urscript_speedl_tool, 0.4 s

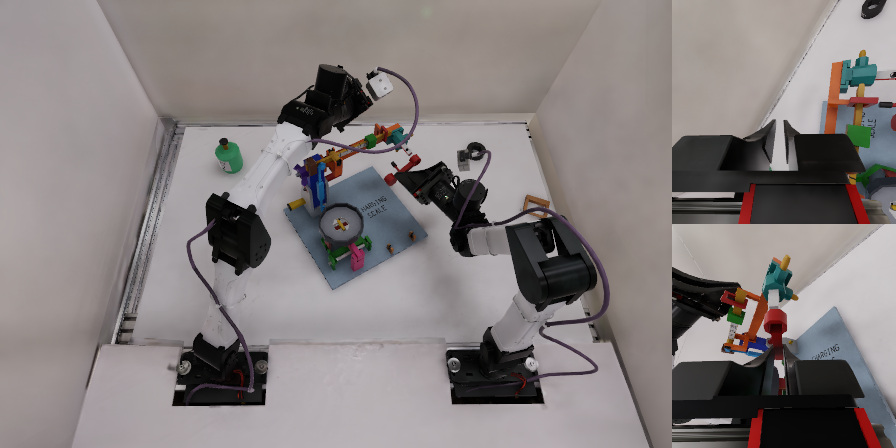R 154 784 592, -56 3 83, 40 89 24, 12. L 24 682 715, 46 49 74, 54 50 -67, 15. Camera 950, -1 87 50, 100 1 0

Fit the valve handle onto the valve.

speedl(in_tool([-0.001, 0.000, 0.001, 0.00, 0.00, 0.00]), a=5) # right
rq_move(255) # right
speedl(in_tool([0.000, 0.000, 0.000, 0.00, 0.00, 0.00]), a=5) # left
rq_move(214) # left
